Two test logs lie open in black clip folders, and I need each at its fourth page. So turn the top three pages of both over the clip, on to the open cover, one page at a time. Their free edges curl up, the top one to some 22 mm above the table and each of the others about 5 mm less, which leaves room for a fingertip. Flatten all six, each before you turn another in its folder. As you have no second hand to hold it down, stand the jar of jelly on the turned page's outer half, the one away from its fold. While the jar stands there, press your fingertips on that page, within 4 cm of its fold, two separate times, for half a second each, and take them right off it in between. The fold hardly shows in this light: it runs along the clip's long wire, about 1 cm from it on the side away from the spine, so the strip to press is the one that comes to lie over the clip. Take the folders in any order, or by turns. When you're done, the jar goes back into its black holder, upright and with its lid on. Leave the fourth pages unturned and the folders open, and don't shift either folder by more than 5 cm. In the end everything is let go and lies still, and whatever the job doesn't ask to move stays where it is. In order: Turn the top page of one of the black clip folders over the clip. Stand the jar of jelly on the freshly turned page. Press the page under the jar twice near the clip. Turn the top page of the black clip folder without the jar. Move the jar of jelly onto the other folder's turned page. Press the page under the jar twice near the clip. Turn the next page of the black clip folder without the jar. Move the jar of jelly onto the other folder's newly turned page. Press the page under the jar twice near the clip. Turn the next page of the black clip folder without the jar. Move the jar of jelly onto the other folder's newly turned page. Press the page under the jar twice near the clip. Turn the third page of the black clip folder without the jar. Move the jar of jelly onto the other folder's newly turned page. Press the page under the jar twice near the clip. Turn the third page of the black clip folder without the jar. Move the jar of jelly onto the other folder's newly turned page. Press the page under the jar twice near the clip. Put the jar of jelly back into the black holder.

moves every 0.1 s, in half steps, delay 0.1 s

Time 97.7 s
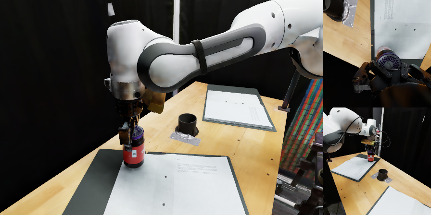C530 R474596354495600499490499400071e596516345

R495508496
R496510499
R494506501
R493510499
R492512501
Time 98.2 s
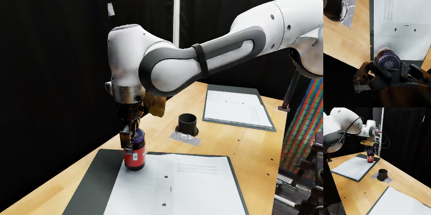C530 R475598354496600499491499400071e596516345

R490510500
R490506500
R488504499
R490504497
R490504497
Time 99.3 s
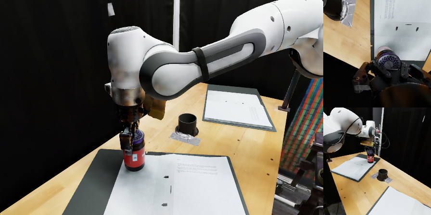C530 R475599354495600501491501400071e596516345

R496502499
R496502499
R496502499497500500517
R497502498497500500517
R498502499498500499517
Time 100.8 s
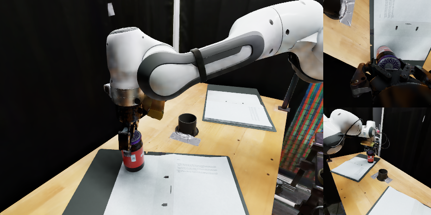C530 R474599353495600500491500400088e596518344

R507464501
R516442500
R526422500
R551432494
R574450489
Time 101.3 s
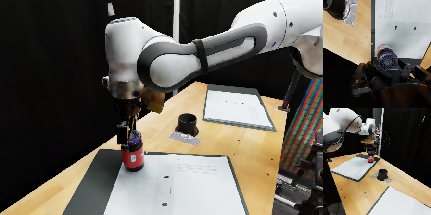C530 R473593354494600501492501400088e597514345

R599476486497504498477
R612496483498504499477
R622516481498504499460
R624528478498504499468
R618540476500504500460
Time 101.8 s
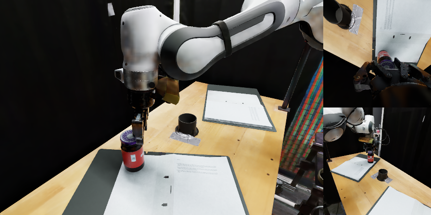C530 R483589354495600501493500400066e604501356

R611548475500504500460e565418533
R595560476502506501460e548438523
R582568480502506501462
R564576484500506503471
R546576490500506503480
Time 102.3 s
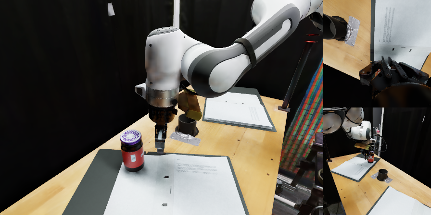C530 R499601351496600500493500400016e612493362

R532554495502506504489
R519548492501506506500
R510544490501506506500
R507536488499504504500
R505530487499504504500
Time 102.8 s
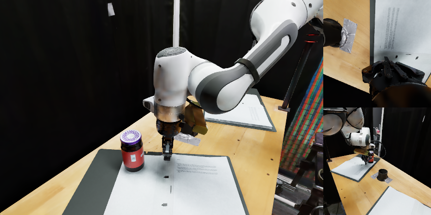C530 R503611352497600501493500400000e612494363

R503526487499504504500
R501524488501506506500
R499526489501506506500
R499522489501506506500
R499522489498506506500
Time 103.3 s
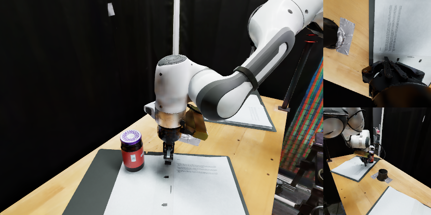C530 R504615352497600501493501400000e611496364

R499524489498506506500
R499530489498506506500e494508495
R500536490499506504500e492510497
R501542488498506503500
R507540488498506503500
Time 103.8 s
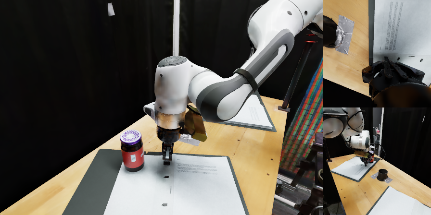C530 R503616352496600501493501400000e611496363

R508540486496506502500
R510540487496506502500
R510538487496506502500
R510538487496506502500
R510538487496506502500
R510538487496506502500
R510538487496506502500
R510538487496506502500
R510538487496506502500
R510524487496506502500
R510508487496506502500
R510484487496506502500
R510460487496506502500
R511446486496506502500
R513436487496506502500
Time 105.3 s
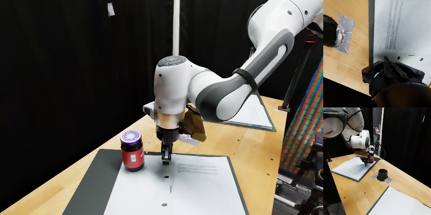C530 R502615352495600502493501400000e610496363

R519464489
R524498488
R528526487
R528540487
R523540487
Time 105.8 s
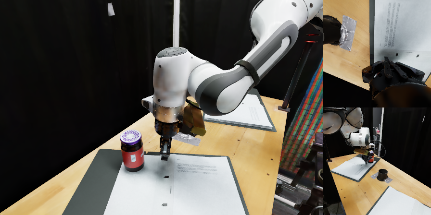C530 R501611352494600502492501400000e611494362

R515534487
R508530486
R504528485
R503522487e497500495
R501524488e495502493
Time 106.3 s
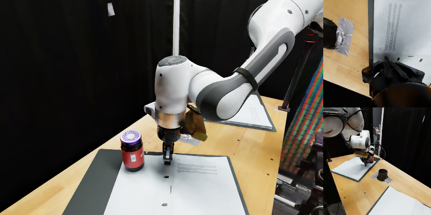C530 R503616352496600501492500400000e611496363

R504530488
R507534488
R510540487
R510544487
R513544487
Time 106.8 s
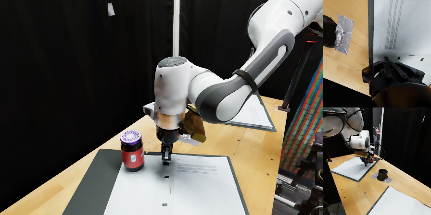C530 R502616352495600502492501400000e610496362

R513542487
R514542488
R514542488
R514542488
R514542488
R514542488
R514542488
R514542488
R514542488
R514522488
R514502488
R526472500498506499500
R535440510501506496500
R550422527503508492500
R564414538506510489500
R578418543508510486500
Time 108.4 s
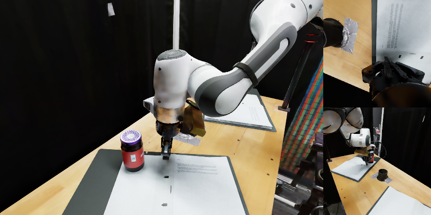C530 R503611356496600504490504401000e612493361

R585426544508510486500
R589438542510510485514
R593448540511510483508e543426480
R596458542515512481517e538432477
R598466546517514478509
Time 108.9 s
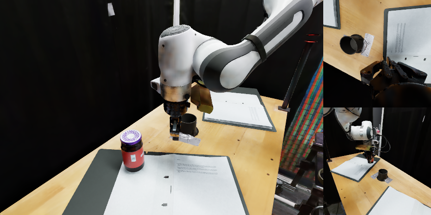C530 R512598367505599511485512402012e617483361

R601474549520516478527
R600482550523518477518
R601490549524520476535
R600494550526522477526
R599498552527520478532
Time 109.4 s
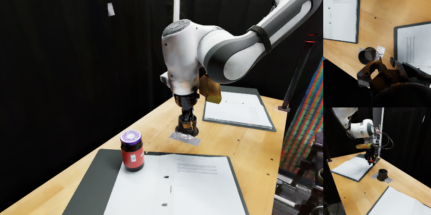C530 R527594378521595522481526405042e620477358

R598498554529520479523
R598500554529518479533
R599500552529518479524
R599500549526516480516
R600500548525514481507
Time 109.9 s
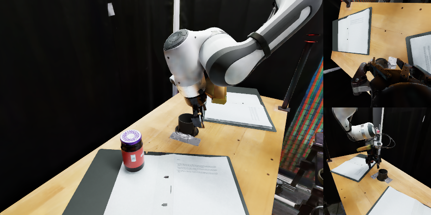C530 R541595389537587532477542412085e620476357

R601502546522514484500e514474483
R602502544524514486500e515472484
R604502543523512487500
R606500540521512486500
R607502538520510488500
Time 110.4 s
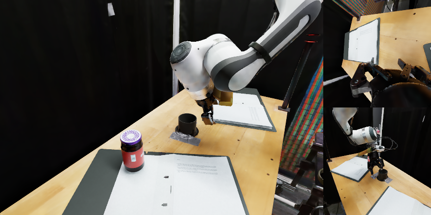C530 R556596400549579538476554419088e620475356

R607504538519510489500
R608506534517508491500
R609508532515508491500
R612510529512506494500
R612512529510506497500
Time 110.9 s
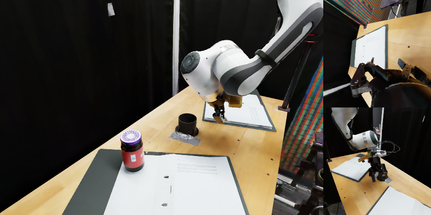C530 R571597408557570542477563426088e623473357

R611514526508504499500
R610518525506504502500
R605522521505502504500
R597524515503502505500
R581520507503500505500
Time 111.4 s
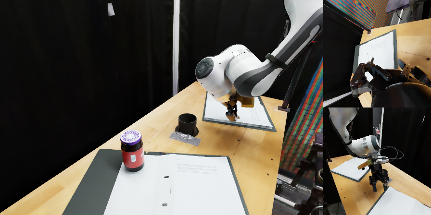C530 R588599416561566543478566428088e627471358

R563528501502500507500
R546532496502500507500
R538536494502500507500e507492498
R531534493502500507500e506496499
R526534493502500507500
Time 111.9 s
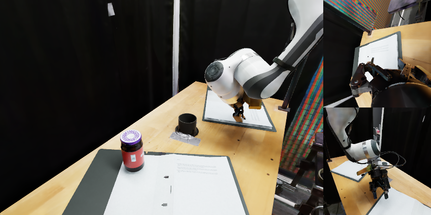C530 R596603419561566543478567429088e629470360

R519534489502500507500
R515536487502502507500
R514540485
R514542485
R513538487
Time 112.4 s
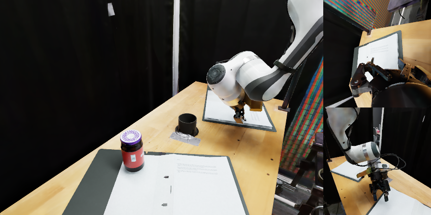C530 R597605420561566544478567429088e629470360

R511532489
R511526489
R509522489
R509520489
R510518490
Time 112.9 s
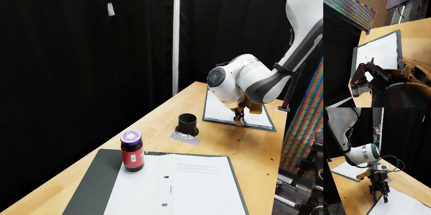C530 R597608419560567544477567429088e628471361

R512512491
R509506495
R504500498
hold
R500496503
